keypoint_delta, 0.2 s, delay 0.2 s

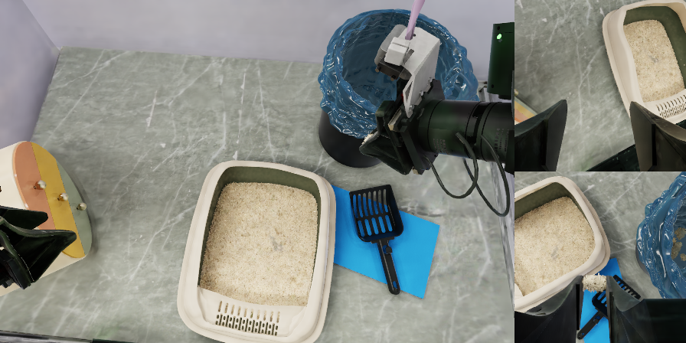R 155 428 203, -60 66 44, 60 1 80, 23. L -279 462 92, 52 50 69, 85 -27 -45, 60. Camera 770, 0 94 34, 100 0 0

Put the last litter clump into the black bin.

R539494541502464548477463510 L500500500503498498496501503
